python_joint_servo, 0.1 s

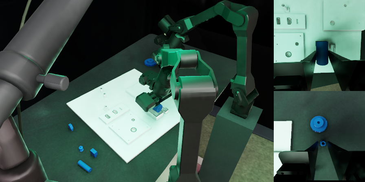R joints -11 106 68 -26 0 0, 419 -331 42, 43 -9 -90, -20 -98 0, 26. L joints -50 105 74 -46 -11 -40, 266 -25 61, 29 -5 -96, -17 -99 0, 28. Camera -68 533 652, 46 -62 -63, -80 -60 0
right.servo_j([-0.187, 1.852, 1.190, -0.459, 0.005, 0.007])
right.gripper.move(0.026)
left.servo_j([-0.881, 1.824, 1.290, -0.808, -0.190, -0.692])
left.gripper.move(0.028)

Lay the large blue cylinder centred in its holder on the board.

left.servo_j([-0.883, 1.820, 1.255, -0.765, -0.197, -0.682])
left.gripper.move(0.000)
